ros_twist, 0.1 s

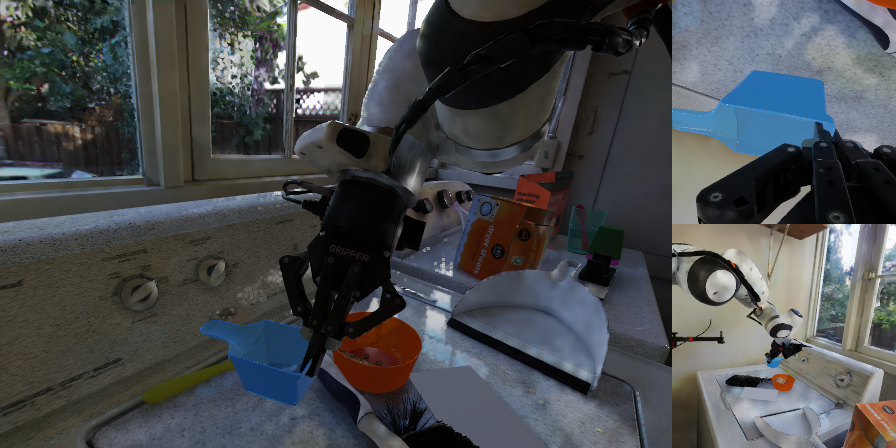R 554 528 102, -18 49 -85, -81 -56 -15, 2. Camera 345 668 300, 78 -57 -26, -58 -81 7

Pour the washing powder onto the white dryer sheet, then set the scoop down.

twist: {linear: {x: -0.032, y: -0.091, z: 0.032}, angular: {x: -0.25, y: -0.13, z: 0.18}}
gripper: {position: 0.000}
